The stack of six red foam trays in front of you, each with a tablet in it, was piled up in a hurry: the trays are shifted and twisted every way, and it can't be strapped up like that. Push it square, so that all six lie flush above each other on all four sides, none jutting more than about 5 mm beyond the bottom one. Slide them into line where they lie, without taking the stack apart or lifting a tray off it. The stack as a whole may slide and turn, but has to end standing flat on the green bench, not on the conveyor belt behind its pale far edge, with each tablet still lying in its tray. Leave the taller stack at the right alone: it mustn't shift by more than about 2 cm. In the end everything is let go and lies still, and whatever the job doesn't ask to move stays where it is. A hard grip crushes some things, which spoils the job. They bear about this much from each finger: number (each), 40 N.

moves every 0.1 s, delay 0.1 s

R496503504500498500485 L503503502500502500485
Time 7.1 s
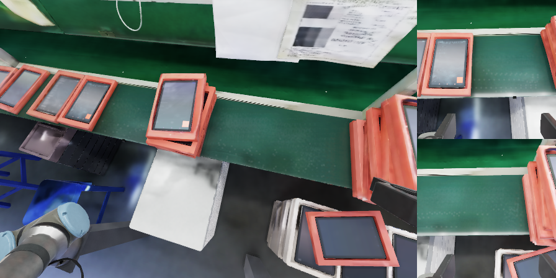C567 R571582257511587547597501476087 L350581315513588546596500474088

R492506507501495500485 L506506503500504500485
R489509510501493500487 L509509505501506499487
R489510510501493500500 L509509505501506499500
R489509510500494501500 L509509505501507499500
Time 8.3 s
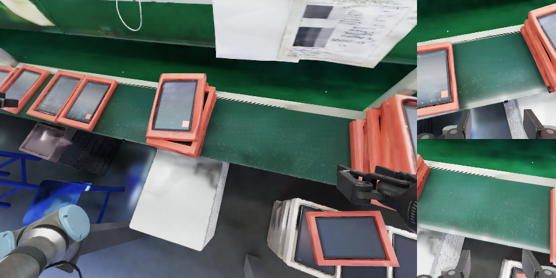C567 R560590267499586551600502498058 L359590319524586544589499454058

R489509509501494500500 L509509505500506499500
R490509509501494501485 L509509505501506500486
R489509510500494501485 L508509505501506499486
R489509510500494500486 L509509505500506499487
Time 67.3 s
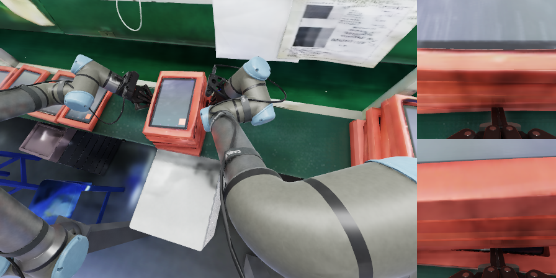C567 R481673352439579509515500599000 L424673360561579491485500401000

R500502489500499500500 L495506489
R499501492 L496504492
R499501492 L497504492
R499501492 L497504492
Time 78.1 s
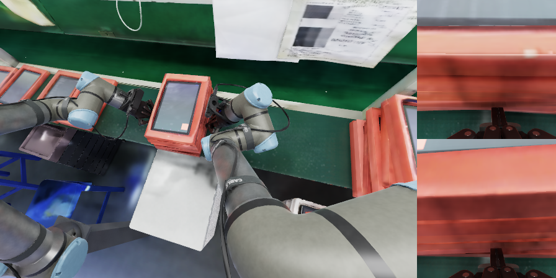C567 R481676335440579513521500598000 L428679345559580488480499402000

R498498497 L504498499
R498498497 L503498499
R498498498 L503498499
R498499498 L503498499
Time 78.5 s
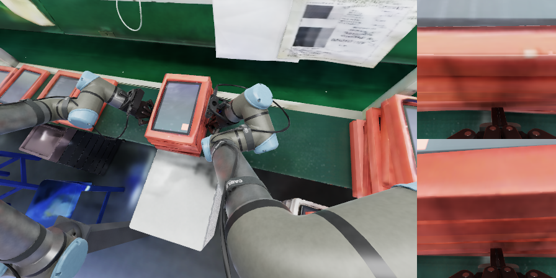C567 R481676334440579513521500598000 L428679345559580488480500402000

R498499499 L503499499
R498500499 L503500499
R498501499 L503501499
R498502498 L503501499
R498503498 L503501499
R498502498 L503501499
R498502498 L503501499
R498502498 L503500499
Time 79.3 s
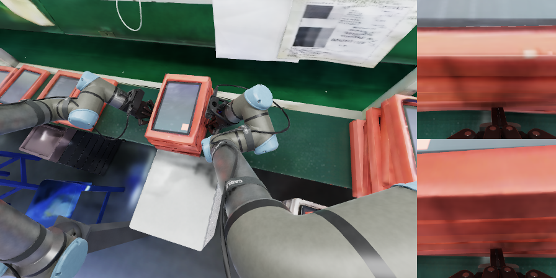C567 R481676334440579514521499598000 L428679345559580488480500402000

R498502498 L503500499
R498502498 L503500499
R498502498 L503500499
R498502498 L503500499
R498502498 L503500499
R500501499 L503500499
R501501499 L503500499
R501502500 L503500499
R500503501 L503500499
R500504501 L503500499
R500503501 L503500499
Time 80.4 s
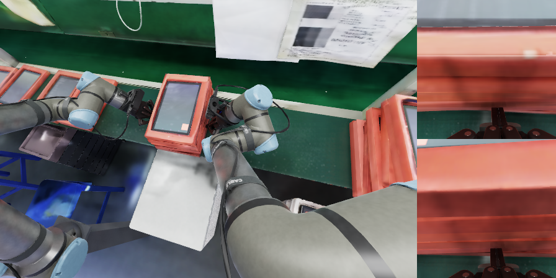C567 R481677334440579513521500598000 L428679345559580488480500402000

R500502501 L503500499
L503500499
R498500500 L503500499
R497500500 L503500499
R497499500 L503500499
R497499500 L503500499
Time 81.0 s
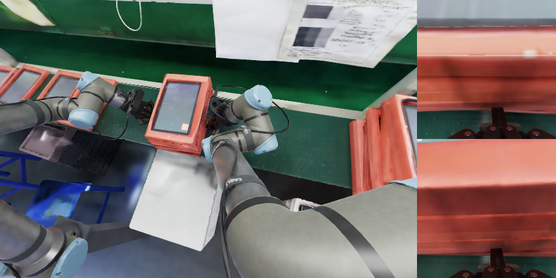C567 R481678334440579513521500598000 L428679345559580488480500402000

R497497500 L503498499
R496495501 L503496499
R496495500 L503496499
R496495501 L503497499
R496496501 L503497499
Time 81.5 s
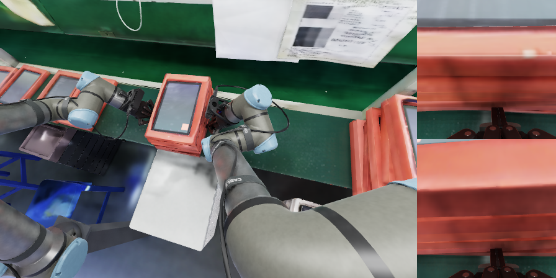C567 R481678334441579513522500598000 L428679345559580487480499402000

R496496500 L503498499
R496496500 L503498499
R496496501 L503498500
R496496501 L503498499
R496496501 L503498499
R496495500 L504498499
R496495501 L505497499
R496494501 L505497499
R496493501 L505497499
R496492501 L505496499
R496492501 L504497499
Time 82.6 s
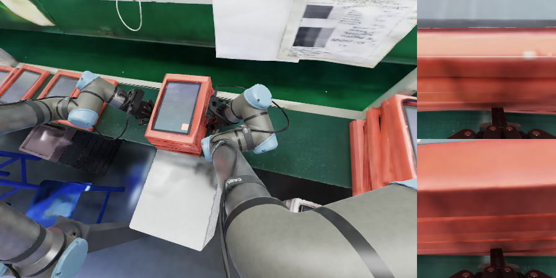C567 R481677334441580513522501598000 L429678345559580487480499402000

R495493501 L504497499
R495493501 L504497500
R495493501 L504497500
R495493501 L504497500
R495493501 L504497500
R495493501 L504497500
R495493501 L504497500
R495493501 L504497500
R494493500 L504496500
R494493499 L504496500
R494493498 L504496500
R494493498 L504497500
R494493498 L504497500
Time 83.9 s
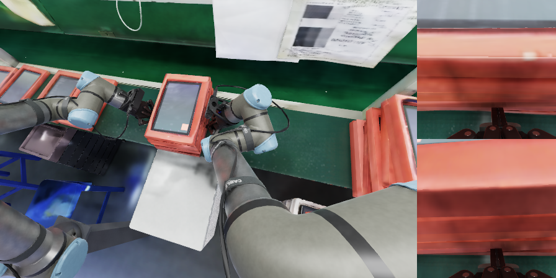C567 R481677333441580513522501598000 L429678344559580487480499402000

R494493498 L504497501
R494493498 L504496501
R494494499 L504496501
R494494500 L504497500
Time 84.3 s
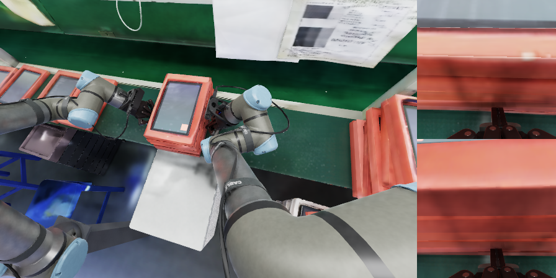C567 R481677333441580513522501598000 L429678345559580487480499402000

R494494500 L504497500
R494494500 L504497500
R494494500 L504497500
R495494500 L504497500
R495494500 L504497500
R495494500 L504497500
R495495500 L504498500
R495495500 L504498499
R495496500 L504499499
R495497500 L504500499
R495498499 L504500499
R496498499 L504500499
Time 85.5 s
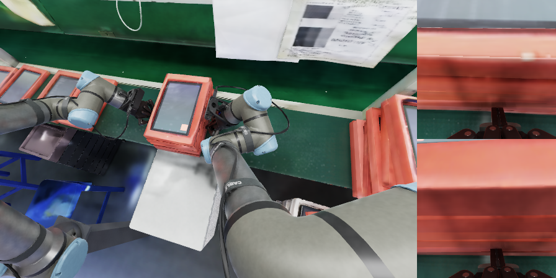C567 R481677333441580513522500598000 L429678345559580488480499402000

R496499499 L504500499
R497499499 L504500499
R497500499 L503501499
R497500499 L503501499
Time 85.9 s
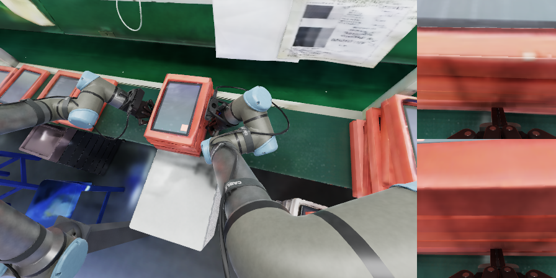C567 R481677333441579513522500598000 L429679345559580488480500402000

R497499499 L503500499
R497499499 L503500499
R497499499 L503500499
R497499499 L503500499
R497499499 L503500499
R497499499 L503500499
R497499499 L503500499
R497499499 L503500499
R499499498 L501499499
R501499498 L499499499
R507497497 L493498500
R512495496 L488496502
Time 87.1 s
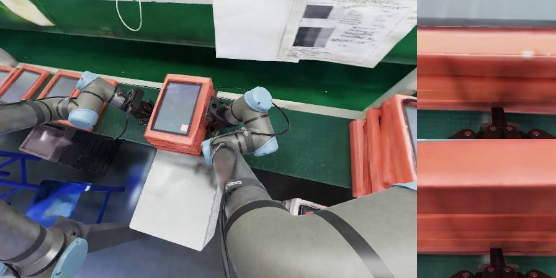C567 R481677332440579513521500598000 L428679345560579487480500402000

R511495497 L490497503
R523484500500501500526 L480485510500501500526
R536473502500501500526 L468472517500501500526
R546460511501501500540 L463459529501500500540
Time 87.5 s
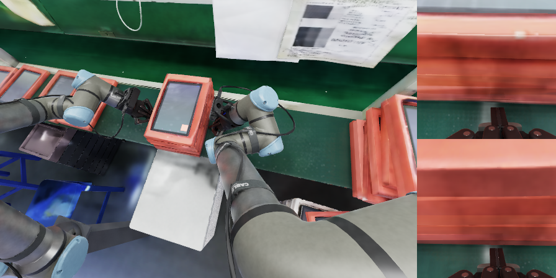C567 R489673332440579513522500598014 L421674348560579486479499402016

R541457520501500500540 L471458534501499500540
R535457530501500500540 L482457541501500500540
R531457534500500500540 L487457543500500500540
R526458538500500501535 L493458545500500500533
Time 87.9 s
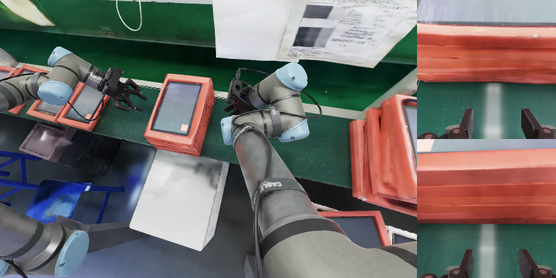C567 R503658341440579514522499598064 L413658361560579487479500402068

R524460541500500500522 L496460545500500500520
R515476526500500500510 L498476529500500500507
R507490512 L499490513
R501502499
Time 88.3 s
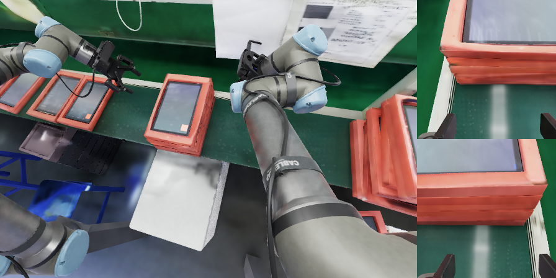C567 R509648351440579514522500598087 L412648372560579487479500402087

hold
hold
hold
hold
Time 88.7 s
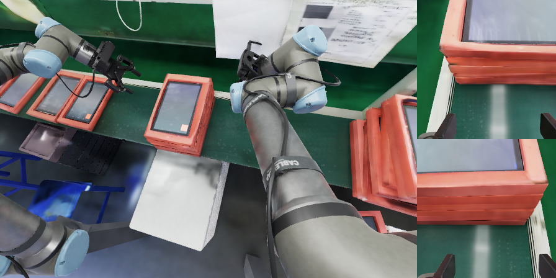C567 R509648351440579514522500598087 L412648372560579487479500402087

hold
hold
hold
hold
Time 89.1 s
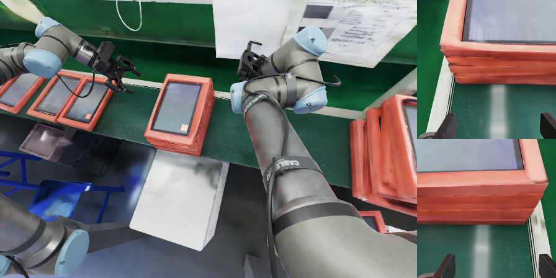C567 R509648351440579514522500598087 L412648372560579487479500402087

hold
hold
hold
hold
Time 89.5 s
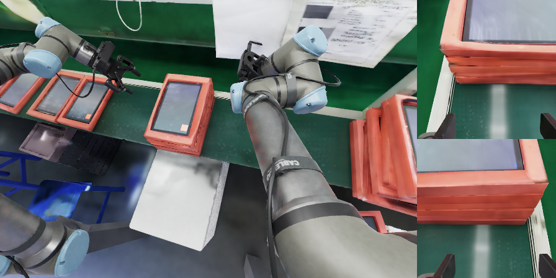C567 R509648351440579514522500598087 L412648372560579487479500402087

done
